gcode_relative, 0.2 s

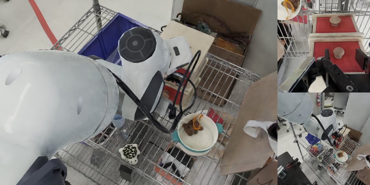R 744 41 194, 49 5 -87, -9 100 1, 52. Camera 281 -184 907, 44 30 -85, 57 -82 0

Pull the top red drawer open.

G91 G1 X7.7 Y0.8 Z-13.6 A0.0 B0.0 C0.0 S52.3
